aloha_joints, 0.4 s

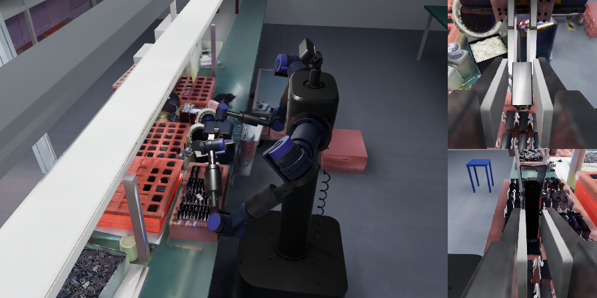R joints 103 -78 -78 -89 85 90 -76, 395 -132 116, 0 96 -27, 100 0 0, 10. L joints 46 79 -37 -99 -57 56 13, 395 -87 161, 1 -85 -52, -100 0 -1, 15. Camera 108 1551 1277, 12 -82 -56, -99 -14 0
[0.805, 1.375, -0.651, -1.736, -0.993, 0.971, 0.235, 0.17, 1.804, -1.362, -1.363, -1.545, 1.484, 1.575, -1.320, 0.11]

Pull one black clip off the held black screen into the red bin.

[0.785, 1.380, -0.661, -1.761, -0.973, 1.004, 0.195, 0.00, 1.798, -1.359, -1.367, -1.540, 1.486, 1.571, -1.318, 0.00]
